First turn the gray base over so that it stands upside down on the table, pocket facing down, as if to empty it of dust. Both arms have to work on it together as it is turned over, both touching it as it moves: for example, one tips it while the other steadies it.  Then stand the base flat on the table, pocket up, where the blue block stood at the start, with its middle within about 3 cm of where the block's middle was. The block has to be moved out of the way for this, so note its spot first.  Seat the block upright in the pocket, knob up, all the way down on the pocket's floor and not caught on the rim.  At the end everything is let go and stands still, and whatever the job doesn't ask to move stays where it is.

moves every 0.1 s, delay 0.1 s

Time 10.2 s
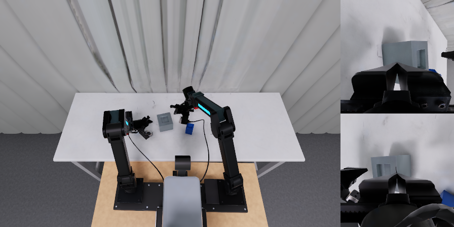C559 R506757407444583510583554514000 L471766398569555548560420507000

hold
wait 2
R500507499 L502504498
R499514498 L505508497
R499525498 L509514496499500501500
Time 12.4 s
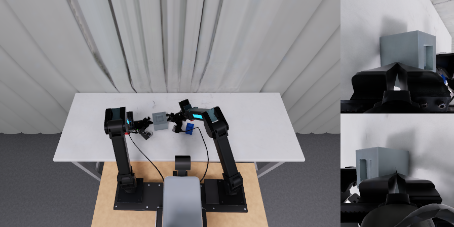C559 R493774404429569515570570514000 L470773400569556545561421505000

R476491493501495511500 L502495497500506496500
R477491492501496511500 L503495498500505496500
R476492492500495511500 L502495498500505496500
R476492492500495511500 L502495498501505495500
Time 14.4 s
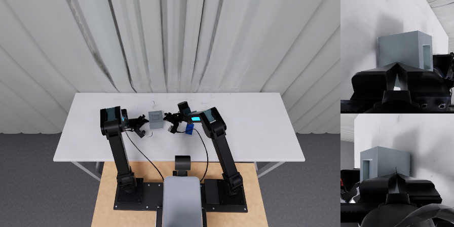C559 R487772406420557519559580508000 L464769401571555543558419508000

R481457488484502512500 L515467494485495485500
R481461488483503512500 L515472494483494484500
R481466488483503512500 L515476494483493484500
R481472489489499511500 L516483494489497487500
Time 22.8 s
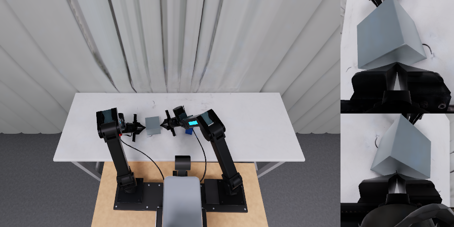C559 R483774395425563519470442576000 L459773390567563539493557418000

R487492491500495504500 L512492497501503494500
R487492491500495505500 L512492497501503494500
R487492491500495505500 L512492498500503493500
R487492491500495505500 L512492498500503494500
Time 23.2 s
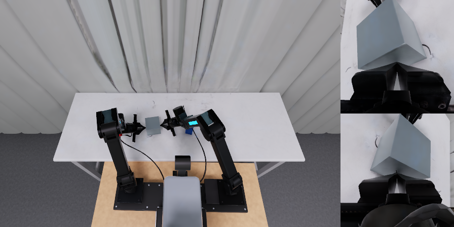C559 R483774395425563519471442576000 L459773390567563538493557418000

R486486492502494507500 L512486498503504491500
R485479492505493510500 L512481499507505489500
R486471492510489510500 L512473499512508489500
R486464493513486510500 L511468500516511491500
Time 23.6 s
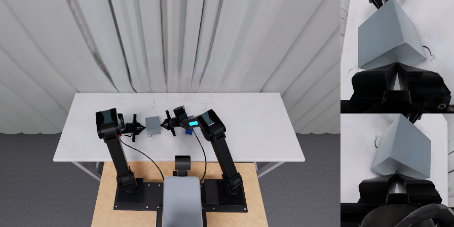C559 R483772395423561520471439574000 L459771390569560539493560420000

R487462493516484507500 L512465499518513496500
R487464491518483504500 L512466498518515499500
R487470490518482501500 L512471498518515501500
R487476489518482500500 L512475497517515501500
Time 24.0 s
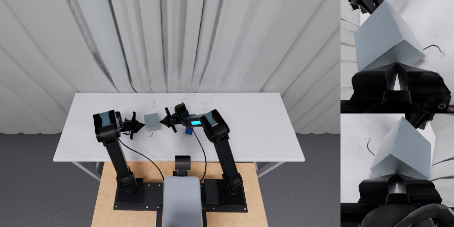C559 R482762396420555522464426557000 L459763390572556542481573434000

R488484488511486502500 L512481499512511498500
R487488489505490504500 L512486500507507495500
R488491489501492504500 L512488500504505494500
R488491489500492505500 L512488500503504493500
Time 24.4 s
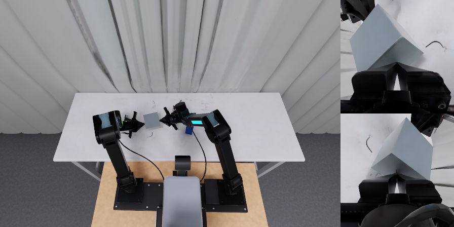C559 R482760396420555522458421544000 L459760390572556541472577443000

R487491489500493505500 L511488500503504493500
R487490490500493505500 L511488501503504493500
R487490490500493505500 L511488501503504493500
R487491490500493505500 L511488501503504493500
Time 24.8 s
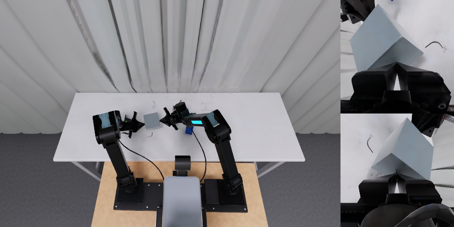C559 R482760395420556522457421544000 L459760389572556540471577443000

R487491490500493505500 L511488501503504493500
R487491490500493505500 L511488501503503493500
R487491490514484501500 L511488501516512499500
R487491489528476498500 L511489501528520505500
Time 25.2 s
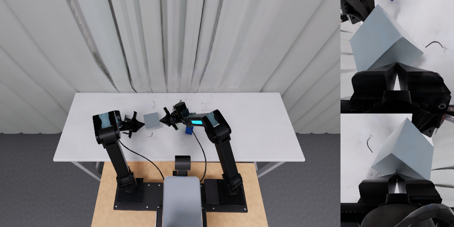C559 R482760396420556522456420541000 L459760389572556540470578445000

R488491489542467494500 L512489501540529512500
R488491489550462492500 L511489500547534516500
R488491490554459490500 L511489500550536518500
R488491490556459490500 L511489500551536518500
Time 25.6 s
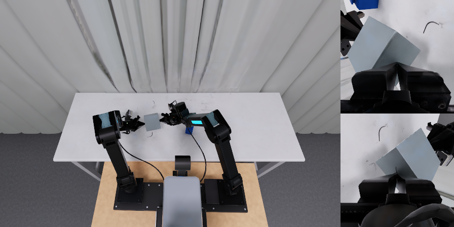C559 R482760395419555521441421483000 L459760390573555541441581495000

R488491491556459490500 L511489500551537519500
R489490492556460490500 L511490500551537519500
R488489492556459490500 L511490500551537519500
R487489491556459491500 L511490500551537519500
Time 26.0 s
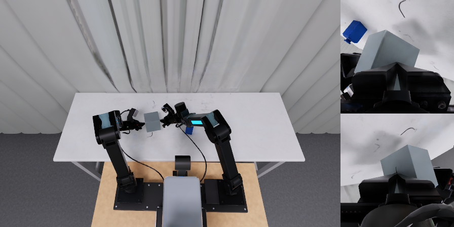C559 R483760395420556522454466418000 L459760390573555541433543561000

R486489490556458491500 L511490500551537519500
R485489489555458491500 L512490499550537518500
R485489488555458491500 L512490499550537518500
R485489487555457491500 L512490498550536518500
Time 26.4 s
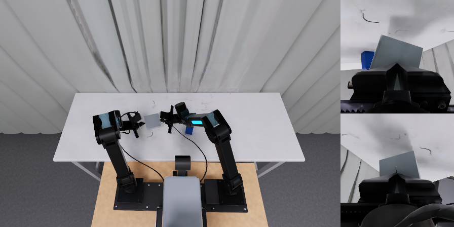C559 R483760396420556523496533406000 L459760390572555541465479591000

R484489487555457491500 L512490498550536518500
R484489487554457491500 L512490499550537518500
R484489486549461492500 L512490499545534516500
R485490486543464494500 L512490499540530513500
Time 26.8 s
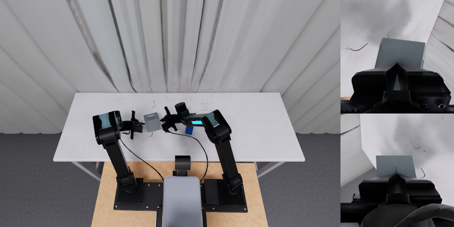C559 R483760397420556523541578454000 L459760390572555541516428567000

R485495486532471497500 L512495499530523508500
R485500486523477499500 L512500499523518504500
R486509486517480500500 L512508498518516502500
R487517485516481500500 L512512497517515501500
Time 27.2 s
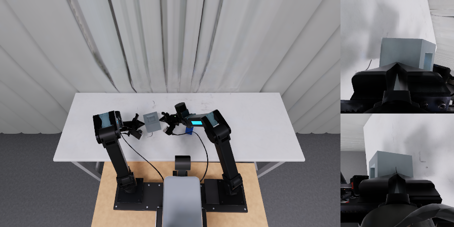C559 R482760397420554524556583500000 L459762391572555542545417532000

R487520485514482500500 L512514497516514501500
R487519486513484501500 L512514498515512500500
R489517486507487501500 L511512498510509500500
R490514485503490502500 L511509498505507500500
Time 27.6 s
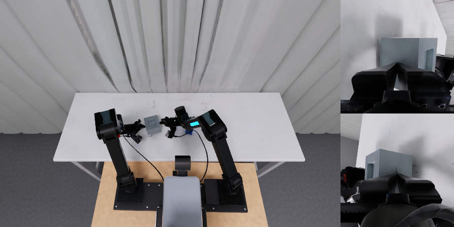C559 R482770396420555523559577523000 L459770390572555541556418512000

R489507486500492502500 L510503499502505499500
R492503490499495502500 L507501499500502499500
R495502493498496502500 L504501499499501499500
R496503493498497501500 L504502499
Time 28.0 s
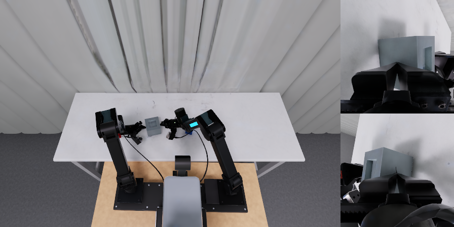C559 R483773396420556522560575527000 L460773390572557541559420507000

R498502493497497501500 L501501498
R501502494497498501500 L499500498498500499500
R504501495497499501500 L496499498
R507501496497499501500 L494499498
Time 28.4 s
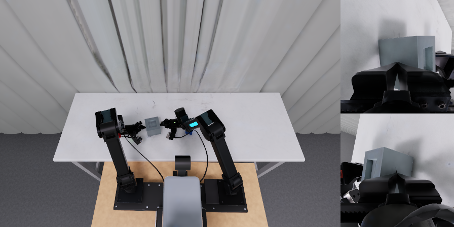C559 R482773395420555521559576528000 L459773390572557540560420506000

R509501499 L493498499
R508502500 L494499499
R506503500498502499500 L497500499
R504504499497502499500
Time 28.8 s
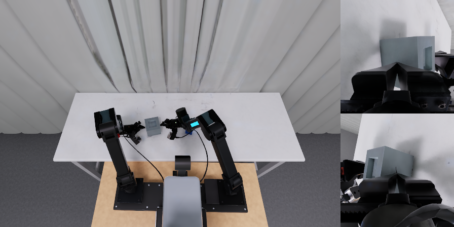C559 R484772395418554520558576529000 L458772390572557540560420506000

R504504500498502499500
R504504500498502499500
R505504500498502499500
R503503500
R502502500
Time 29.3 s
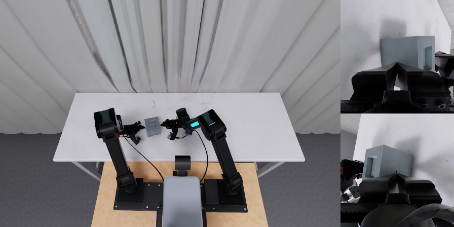C559 R484773394419555520558576527000 L458772390572557540560420506000

R502501500
hold
hold
hold
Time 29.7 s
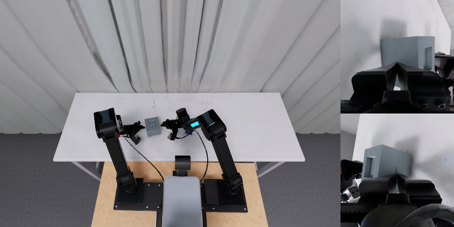C559 R484773394419555520559576526000 L458772390572557540559420507000

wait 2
R502491501496503500500 L496497499494495497500
R504482501492505500500 L492494499489490494500
R507471501488509500500 L493495499476481487500
R510467500484512500500 L498496500467474482500
R513467499482514500500 L501498500461470479500
